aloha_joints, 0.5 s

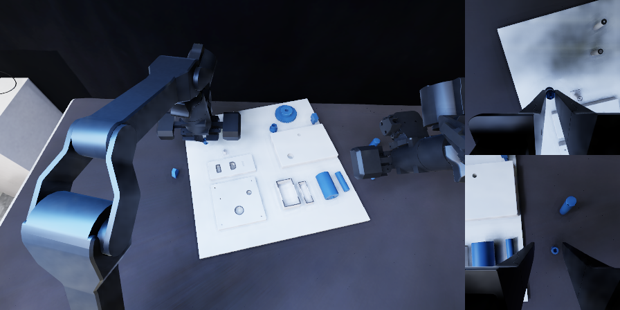R joints 2 98 66 -34 -2 -5, 396 -226 71, 42 6 -91, 15 -99 0, 36. L joints -10 125 104 -58 -2 -10, 462 178 54, 20 0 -98, 1 -100 0, 9. Camera 118 70 538, 52 6 -85, 5 -100 -4
[-0.171, 2.180, 1.814, -1.006, -0.037, -0.175, 0.11, 0.037, 1.712, 1.158, -0.587, -0.043, -0.096, 0.42]

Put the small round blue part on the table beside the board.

[0.145, 2.105, 1.603, -0.864, 0.046, 0.232, 0.03, 0.037, 1.712, 1.158, -0.587, -0.043, -0.096, 0.41]
